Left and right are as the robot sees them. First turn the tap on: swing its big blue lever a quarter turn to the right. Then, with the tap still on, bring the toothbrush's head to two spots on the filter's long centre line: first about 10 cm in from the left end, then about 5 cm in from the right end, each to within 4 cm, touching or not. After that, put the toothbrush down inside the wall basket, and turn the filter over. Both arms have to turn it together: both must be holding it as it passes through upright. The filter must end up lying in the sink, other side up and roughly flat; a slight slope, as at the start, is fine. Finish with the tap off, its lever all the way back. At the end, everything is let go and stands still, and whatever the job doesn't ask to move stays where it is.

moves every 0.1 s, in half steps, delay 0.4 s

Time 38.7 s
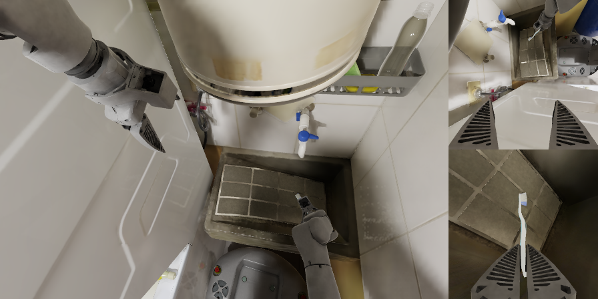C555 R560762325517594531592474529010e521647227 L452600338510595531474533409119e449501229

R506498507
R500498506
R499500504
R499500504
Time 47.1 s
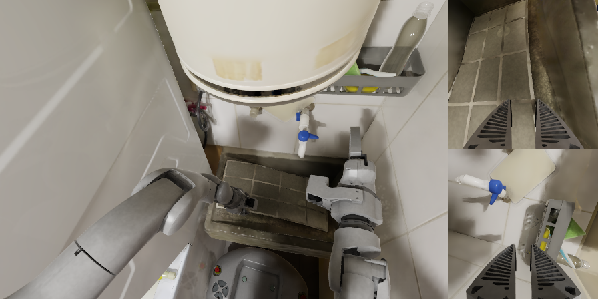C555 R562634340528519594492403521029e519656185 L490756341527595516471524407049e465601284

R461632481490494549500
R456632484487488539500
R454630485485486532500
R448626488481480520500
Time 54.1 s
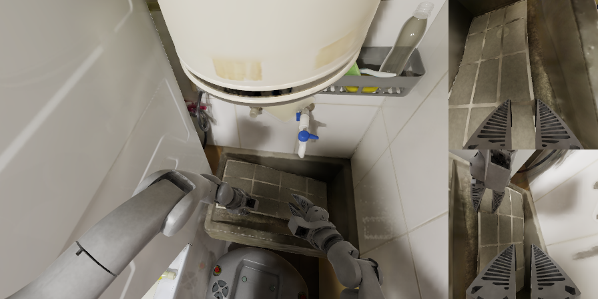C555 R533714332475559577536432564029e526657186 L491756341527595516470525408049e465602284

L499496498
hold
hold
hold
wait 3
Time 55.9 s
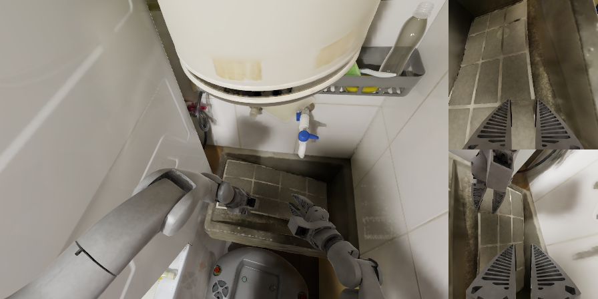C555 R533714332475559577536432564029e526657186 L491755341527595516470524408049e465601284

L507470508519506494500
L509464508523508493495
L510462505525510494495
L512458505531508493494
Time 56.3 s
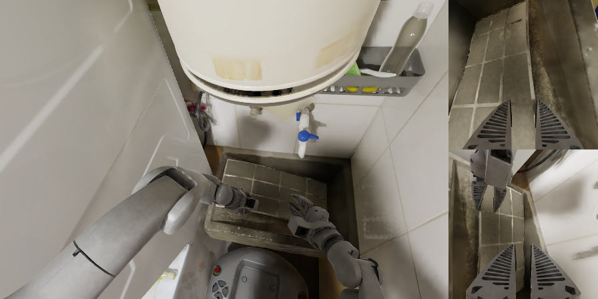C555 R533714332475559577536432564029e526657186 L491753341528594520469529409049e466599283

L512456505535508492500
L511454507538508493494
L505452511538506493494
L505450515538504493494
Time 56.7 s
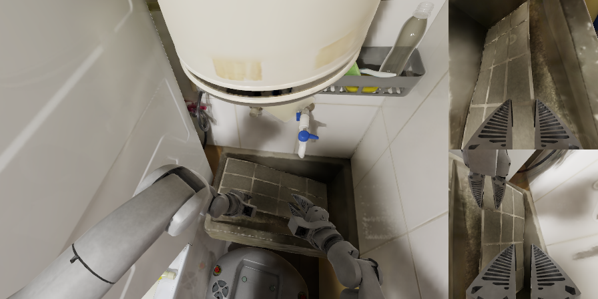C555 R533714332475559577536432564029e526657186 L491747341533588533466544417045e471594281

L506448519538502495494
L504452528532502496494
L504456534529502498494
L502472541520502498494
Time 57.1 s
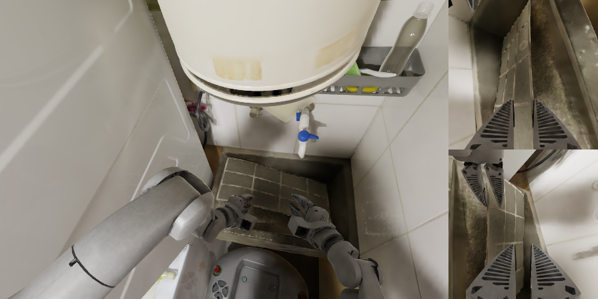C555 R533714332475559577536432564029e526657186 L494739341541575552466565433037e473592279

L498486549516502499500
L500500500500500500500
L500500500500500500500
L497496505
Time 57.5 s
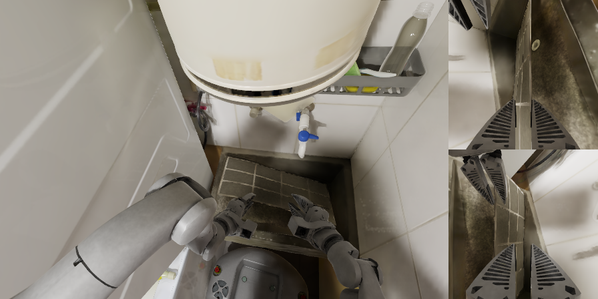C555 R533714332475559577536432564029e526657186 L496733341544563563466577446028e474594278

L497498503
L499498502
hold
L499498502
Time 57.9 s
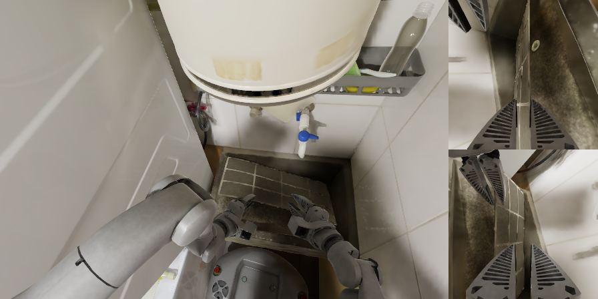C555 R533714332475559577536432564029e526657186 L496733341545563564466578447026e474595277

R500512500
R499524498499498502500
R496546499497496503505
R498558501495496504505
R496568499495494506508
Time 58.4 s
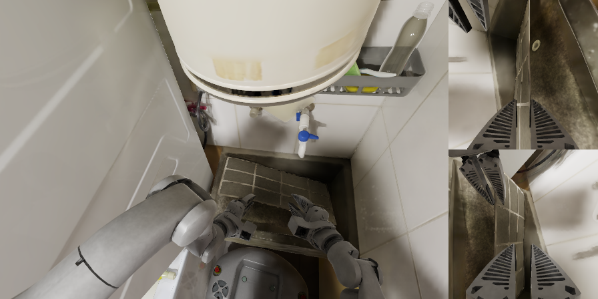C555 R533715332475559577536432564029e526657186 L496733341545563564467578447026e474595277

R496572501495494506506
R496572499493494506508
R496566501495494506506
R501546504497496503505
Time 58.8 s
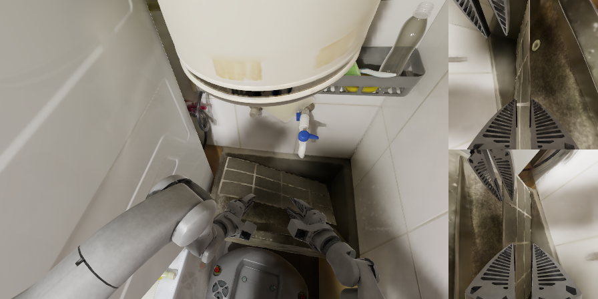C555 R532725331471561574536435567035e528657189 L496733341545563564467578447026e474595277

R503530503
R501512504
R501504502
hold
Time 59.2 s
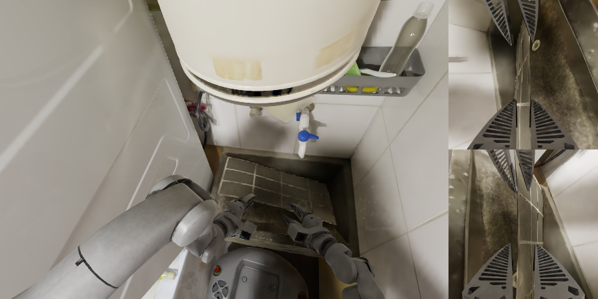C555 R530741330466563570536440571044e532656196 L496733341545563564467578447026e474595277

hold
hold
hold
hold
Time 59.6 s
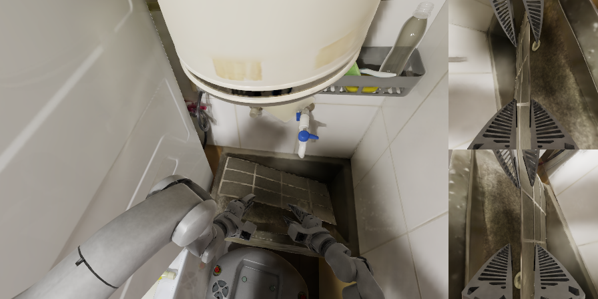C555 R530742331465562570536440571045e533656199 L496733341545563564467578447026e474595277

hold
R498506507
R494512514498498501500
R489518524
R483520532
R482518530501500502496
R485514527
R492508521500500500491
R494502516500500500491
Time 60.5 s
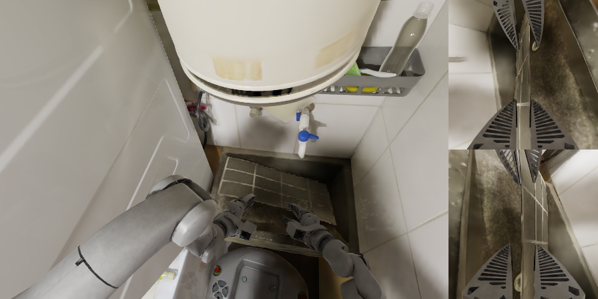C555 R528746334465563569535440572045e533655204 L496733341545563564466578447026e474595277

R497498509500500500491
R497498505500500500494
R499498502500500500491
R499500502498500501491
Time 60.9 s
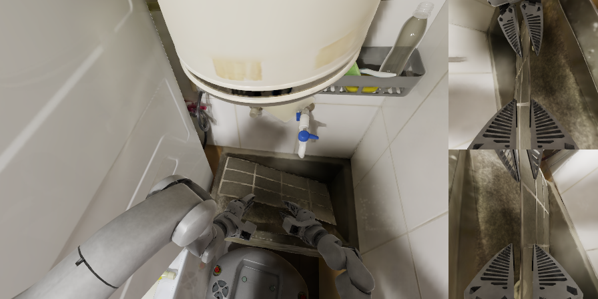C555 R527749338465563569535441572033e533654210 L496733341545563564466578447026e474595277

R498500501498502501491
R499498502501502502491
R498500501501500502492
R498500501501500502495
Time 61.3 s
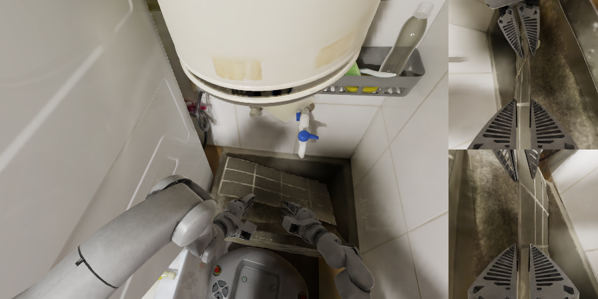C555 R527748339464563569535441573019e533654211 L496733341545563564466578447026e474595277

R500498500500500500495
R500498500500500500505
hold
hold
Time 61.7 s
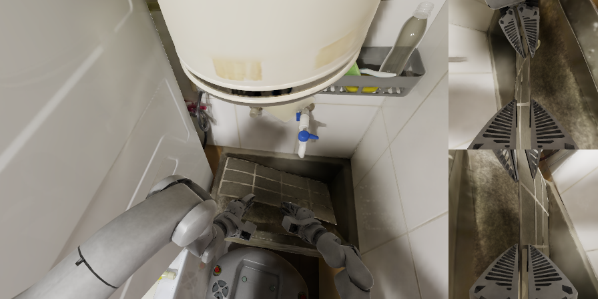C555 R527749339465563569535441572016e533654211 L496732341545562564466578447026e474595277

hold
L494494495
L491490490
R500498500 L492486486
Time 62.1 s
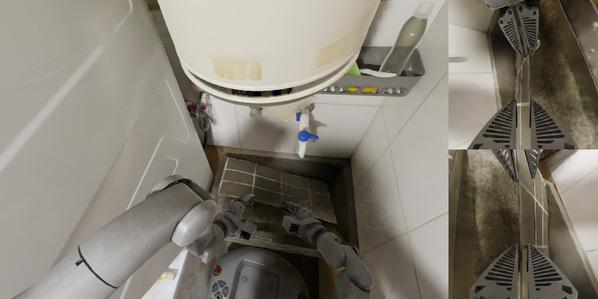C555 R527748339465563569535441572016e533654211 L496732341545562564466578447026e474595277

R500496500 L493484483
R500480500502504499500 L491474492496500499500
R500466500504504499500 L494468500492500500500
R499456496503506497500 L491454511490500501506e489432526
R501448496503506497505 L490442516488500502506e486420529
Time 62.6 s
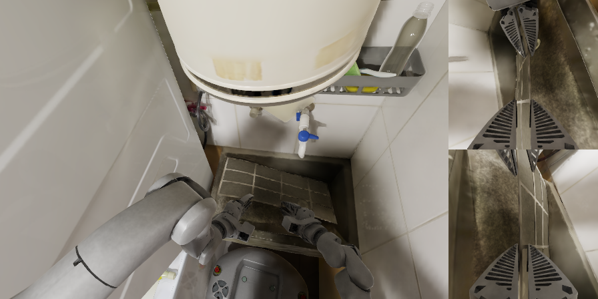C555 R527748339465563569535440573016e533654209 L493730340544562565466578448026e474592278

R502446499503508497500 L484436530490498501506
R507446504505508494505 L492436530490498501500
R509448508505506496500 L494440527490498501500
R500500500500500500505 L500500500500500500500
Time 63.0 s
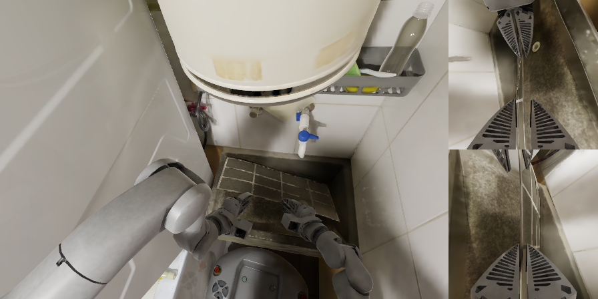C555 R527739340468561572535437569010e531655205 L491723339544567560465575443029e473583281

R500500500500500500505 L500500500500500500500
R501490502 L497502490
R501490502 L501490502
R501504496 L501502496
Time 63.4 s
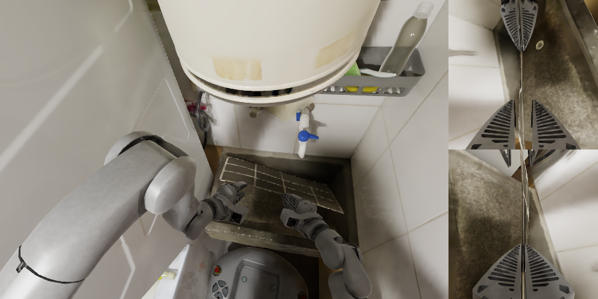C555 R528730342472560575536434566003e527656199 L489713345543570558465572440033e471570283

R501504496 L502504493
R501506496 L502504493
R501506496 L506510500
R501504496 L511514507502500501500
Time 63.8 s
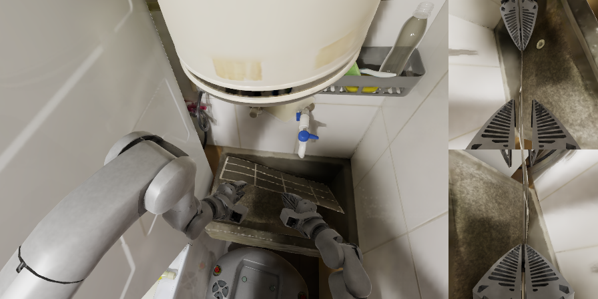C555 R528728343472559576535433565002e527656199 L489713345542571557464571439033e471570283

R501504498 L517522522505498503500
L521530527507498502500
L522530525505500503495
L517530520503500503495
L512524519502500501494
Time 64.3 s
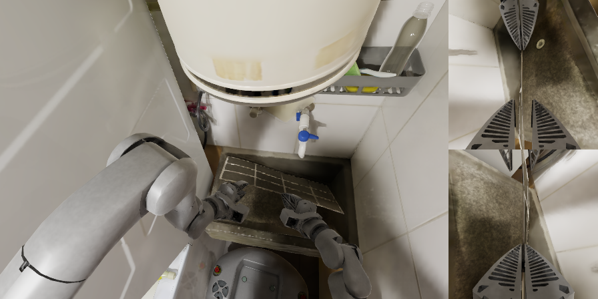C555 R528728342472559576536433565002e527656199 L490714346541571557464571439033e472572283

L509524516500500500494
L506518513500498500494
L505514511
L502508506500500500494
